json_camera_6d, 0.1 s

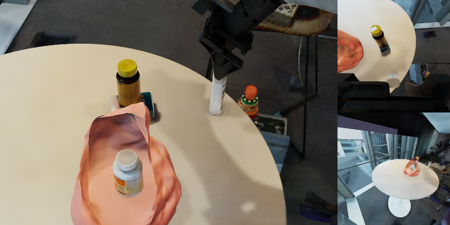R 113 -101 1009, -54 46 70, 24 -72 65, 73. Camera 818, 0 -67 -74
{"arm": {"position": [0.113, -0.101, 1.009], "rotation": [-0.805, -0.524, -0.277, 0.241, -0.717, 0.654], "gripper": 0.073}}

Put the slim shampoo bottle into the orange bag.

{"arm": {"position": [0.110, -0.086, 1.028], "rotation": [-0.810, -0.525, -0.261, 0.260, -0.721, 0.643], "gripper": 0.074}}
